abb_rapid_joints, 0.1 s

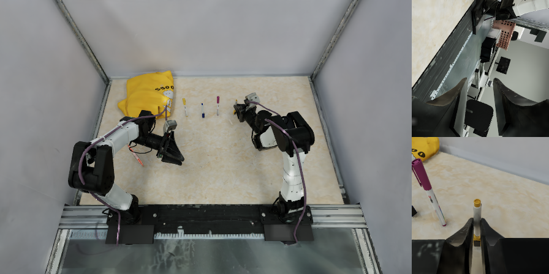R joints 13 122 45 78 -17 0, 485 -138 89, 86 51 0, 51 -86 0, 8. L joints -12 91 55 -56 69 -3, 182 104 164, -21 -91 -36, 3 -37 93, 32. Camera -164 -20 961, 48 3 -87, 0 -100 -3
T_ROB_R: MoveAbsJ [13.4,122.2,44.7,78.2,-17.1,-0.3], vmax, fine, tool0;
T_ROB_R: g_MoveTo 8.2;
T_ROB_L: MoveAbsJ [-11.5,90.6,54.7,-56.0,68.6,-3.5], vmax, fine, tool0;
T_ROB_L: g_MoveTo 31.6;

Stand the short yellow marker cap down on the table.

T_ROB_R: MoveAbsJ [13.6,123.4,44.2,78.6,-16.9,-0.9], vmax, fine, tool0;
T_ROB_R: g_MoveTo 0.0;
T_ROB_L: g_MoveTo 31.8;
